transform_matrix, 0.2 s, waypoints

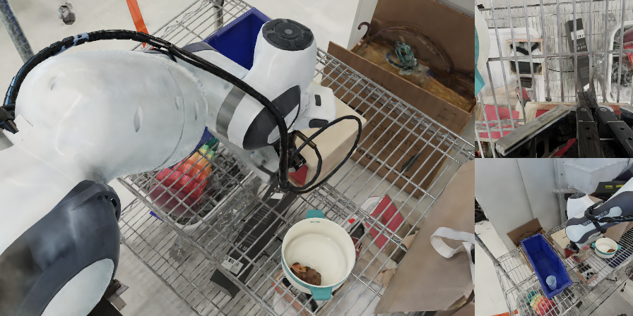R 710 76 58, 0 0 -100, 1 100 0, 0. Camera 315 -229 903, 37 37 -86, 71 -71 0
matrix: -1.000 0.010 -0.002 0.710 0.010 1.000 0.004 0.076 0.002 0.004 -1.000 0.058; gripper: 0.000

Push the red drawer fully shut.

matrix: -1.000 0.018 0.001 0.708 0.018 1.000 0.001 0.075 -0.001 0.001 -1.000 0.062
